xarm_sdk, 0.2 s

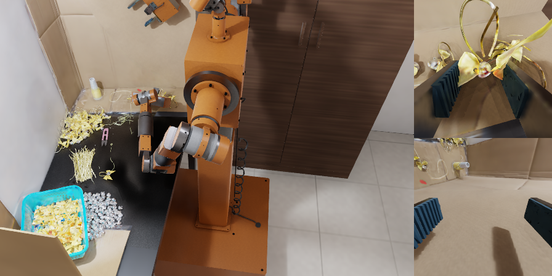R 376 -366 426, 78 -1 -63, 63 2 78, 88. L 309 -286 33, -8 -76 -65, -99 11 -1, 39. Camera -106 989 1196, 10 -67 -74, -99 -14 0
right.set_servo_cartesian([375.6, -366.1, 425.7, 128.8, 1.3, 90.0])
right.set_gripper_position(850)
left.set_servo_cartesian([308.5, -285.6, 33.2, -179.5, -49.7, -96.7])
left.set_gripper_position(380)

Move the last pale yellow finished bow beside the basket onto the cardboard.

right.set_servo_cartesian([375.6, -366.1, 425.8, 128.8, 1.3, 90.1])
left.set_gripper_position(324)
